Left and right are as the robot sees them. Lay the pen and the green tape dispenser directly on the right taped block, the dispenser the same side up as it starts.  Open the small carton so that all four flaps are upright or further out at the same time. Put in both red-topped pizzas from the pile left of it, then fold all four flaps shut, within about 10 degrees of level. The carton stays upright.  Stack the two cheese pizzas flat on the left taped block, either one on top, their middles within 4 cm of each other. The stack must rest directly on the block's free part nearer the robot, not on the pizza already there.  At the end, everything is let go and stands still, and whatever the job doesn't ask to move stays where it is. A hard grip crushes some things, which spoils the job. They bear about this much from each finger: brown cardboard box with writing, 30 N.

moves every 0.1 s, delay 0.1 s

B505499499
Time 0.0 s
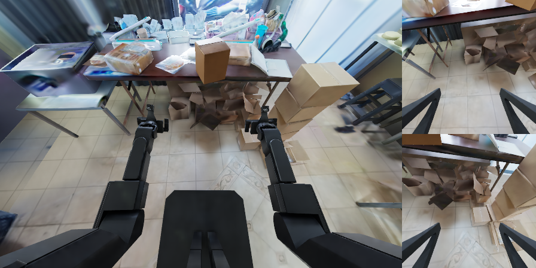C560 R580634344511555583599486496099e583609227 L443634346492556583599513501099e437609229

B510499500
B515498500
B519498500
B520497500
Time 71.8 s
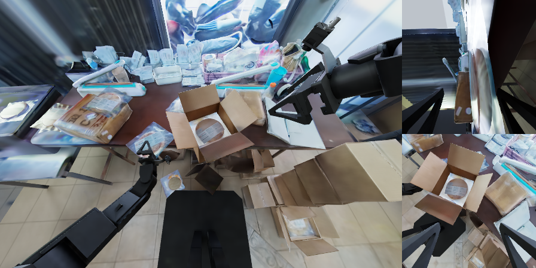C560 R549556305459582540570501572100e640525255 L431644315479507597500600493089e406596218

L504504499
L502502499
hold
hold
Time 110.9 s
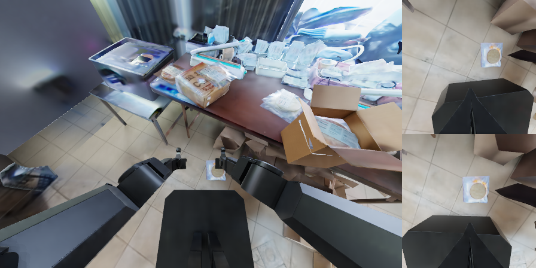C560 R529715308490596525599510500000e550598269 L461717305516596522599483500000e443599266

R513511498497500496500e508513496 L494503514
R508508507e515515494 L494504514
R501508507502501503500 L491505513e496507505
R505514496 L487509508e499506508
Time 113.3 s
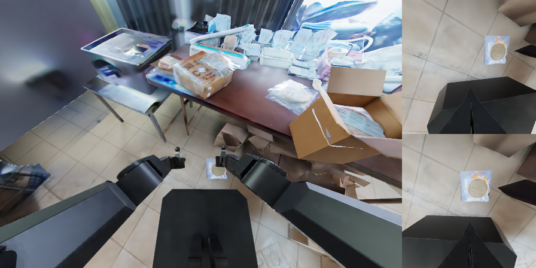C560 R535714314493598519600507501000e558600271 L467717309522596516598478500000e447600271

R507514495 L493503519
R508516494 L492504518
R510512497 L492501520502500500500
R510512498e505512498 L493502519
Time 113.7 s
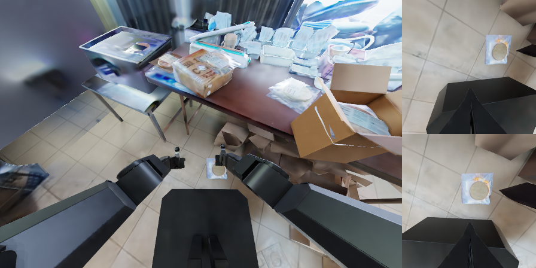C560 R535711312492598518600508500000e559598268 L467714307522596516597478499000e447597270

R509512499 L491502520
R510513497500498498500 L492504516e493509501
R510515498 L498505512e493512497
R509512498 L501503516503499498500
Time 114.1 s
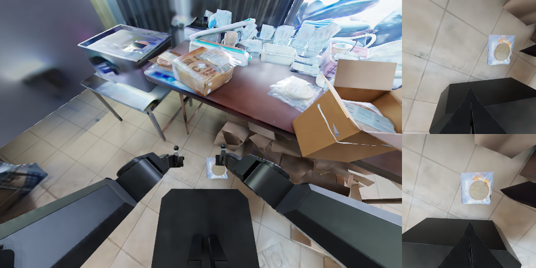C560 R535710316490597520599510500000e560597271 L467711315522596516597478499000e447595274

R513510497497500496500 L495505508500499499500
R503507505 L488508505e494509501
R505510501 L496502517e493509500
R506515501 L499502519504500499500
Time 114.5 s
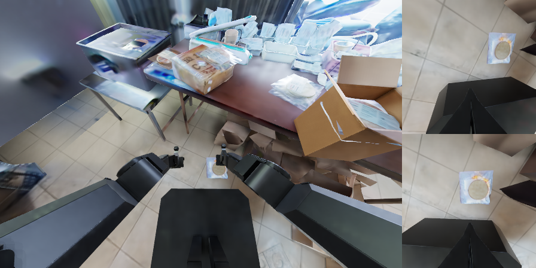C560 R532709314492598517600508499000e556597270 L463711311522596514597477500000e443595273

R509514498 L494507513
R512509499497500496500e509514494 L491506511502500499500e496506507
R502506506e511515493 L482509503498499503500e493508503
R504511501 L495504516503499499500
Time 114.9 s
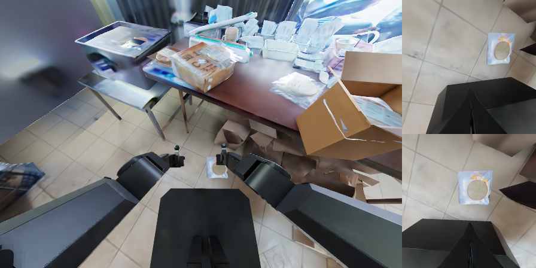C560 R538704315494598517600507500000e561592271 L468706312523596513597476499000e448590273

R505518497 L494505514
R504515497 L488504509
R510510494496501496500e485495516 L488502508e495503502
R509504500e496497507 L486502504e498498506
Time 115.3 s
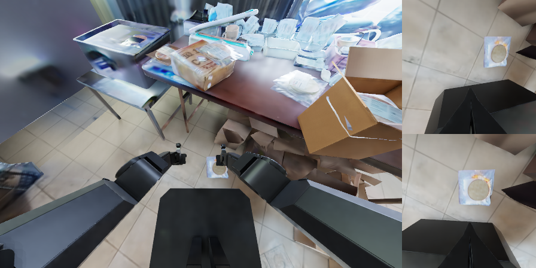C561 R534711310491598516600509497000e555596270 L469710312527595516596472501000e444596270

R512502503501494495500 L481502502501508507500
R508500503 L485498508
R504499504 L486498508
R502499504 L486497508
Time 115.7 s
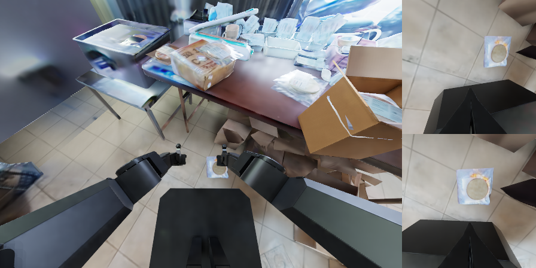C561 R536712310493599516600507498000e554595271 L468710311525596515597475498000e445595270

R501500504 L488498507
R502501502 L495498506e500499502
R507501500 L501500502
R503501499
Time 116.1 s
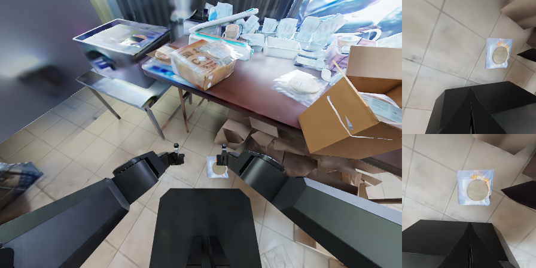C561 R536711311493598517600507499000e554595272 L465710311524596515597476499000e443595271

L500500503
R498501500 L500500503
R501503497e500501499 L501500503
R506505494 L502499504
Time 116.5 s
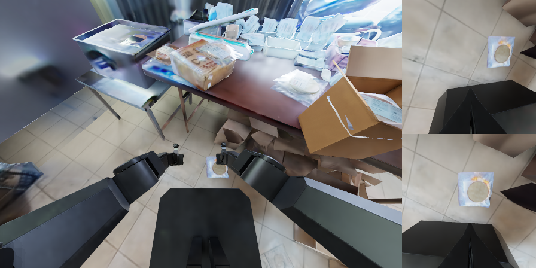C561 R535710313493598518600508499000e554595272 L464710311523596515597477498000e443595271

R506504494 L503499503
R503502497 L503500501
R496501500 L504500501
R496501500
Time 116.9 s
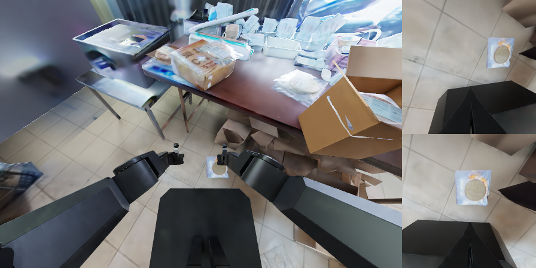C561 R537711311495598517600505500000e554594272 L465710312524596516597476498000e443595271

R498501499
hold
hold
R498501499
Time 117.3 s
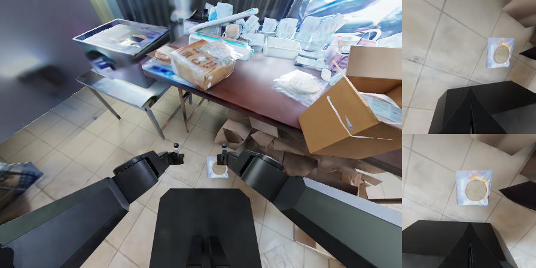C561 R537711311494598517600506500000e554594272 L465710312524596516597476498000e443595271

hold
R503501501
R503501501
R502501501
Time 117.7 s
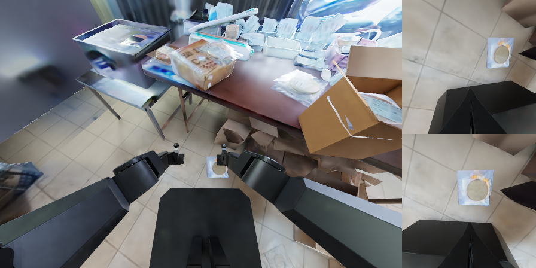C561 R536711311493598517600507500000e555595271 L465710312524596516597476498000e443595271

hold
R498500502
R494498505
R494498506e500500500
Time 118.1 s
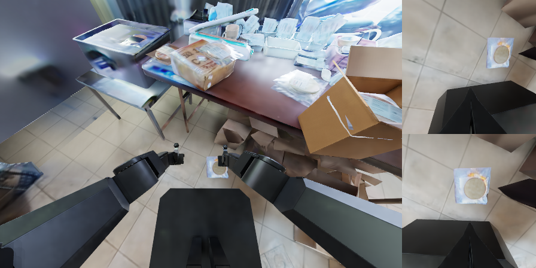C561 R538712310495599516600506499000e554595271 L465710312524596516597476498000e443595271

R497499504
R499501500499504502500
R501502498
hold
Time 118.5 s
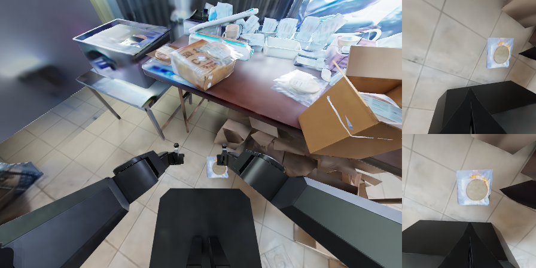C561 R537711311494599516600506498000e554595272 L465710312524596516597476498000e443595271

hold
R499500502
hold
hold
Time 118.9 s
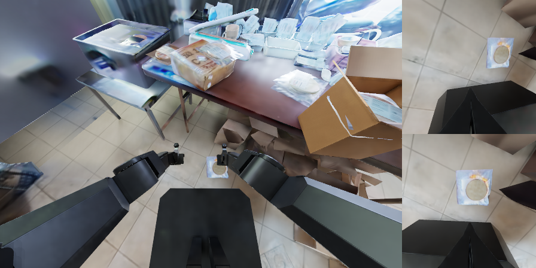C561 R537711311494598516600506499000e554594272 L465710312524596516597476498000e443595271

hold
hold
R501503501 L501503501499500498500
R501506501 L501506501
